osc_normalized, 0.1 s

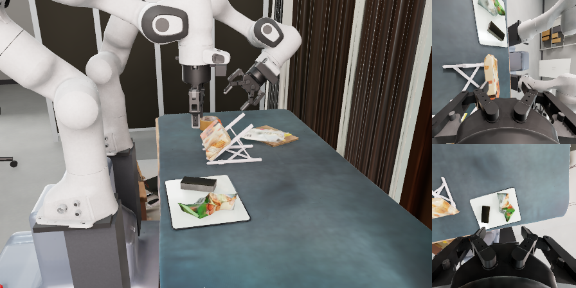R 311 -261 274, 0 -1 -100, -17 -99 1, 85. L 472 97 229, -71 -11 -70, -71 4 71, 80. Camera 249 -1242 591, 11 92 -37, 99 -12 -1

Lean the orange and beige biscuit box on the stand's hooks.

[0.000, 0.000, 0.000, 0.000, 0.000, 0.000, -1.00, 0.001, 0.003, -0.001, 0.000, 0.000, 0.000, -0.89]
